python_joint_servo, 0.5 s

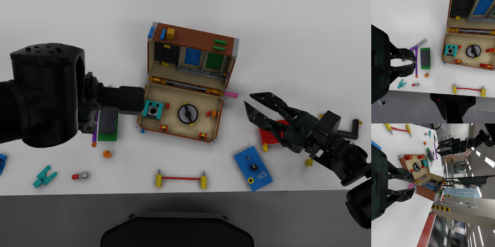R joints -15 -56 43 -92 -45 -6 21, 495 -169 88, 60 72 -34, 77 -64 -1, 20. L joints -114 28 -137 -102 57 48 -36, 435 213 89, -6 10 -99, -100 1 6, 11. Camera 303 -1 843, 17 -1 -98, 2 -100 2
right.servo_j([-0.261, -0.983, 0.746, -1.614, -0.782, -0.106, 0.375])
right.gripper.move(0.020)
left.servo_j([-1.987, 0.484, -2.394, -1.773, 0.996, 0.832, -0.629])
left.gripper.move(0.011)

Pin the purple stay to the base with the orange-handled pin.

right.servo_j([-0.263, -0.982, 0.747, -1.609, -0.778, -0.106, 0.373])
right.gripper.move(0.021)
left.servo_j([-1.896, 0.545, -2.261, -1.692, 0.959, 0.640, -0.688])
left.gripper.move(0.000)
